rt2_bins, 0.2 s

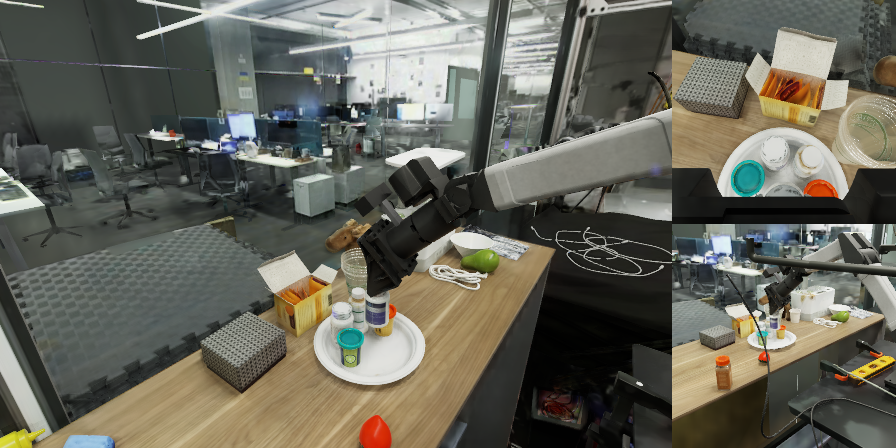R 593 -15 144, 71 17 -68, 25 -97 1, 37. Camera 300 416 472, 63 -69 -36, -75 -66 -2

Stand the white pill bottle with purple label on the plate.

0 132 128 117 130 128 128 255
